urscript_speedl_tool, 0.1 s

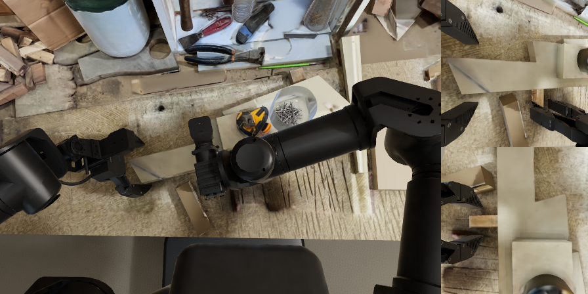R -33 821 106, 0 100 0, 98 0 22, 56. L -224 810 155, 41 91 10, 23 0 -97, 108. Camera 854, -4 97 25, 100 4 0

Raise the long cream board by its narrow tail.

speedl(in_tool([0.001, 0.000, 0.006, 0.00, 0.00, 0.00]), a=5) # right
rq_move(124) # right
speedl(in_tool([0.004, -0.003, 0.006, 0.00, 0.00, 0.00]), a=5) # left
rq_move(0) # left
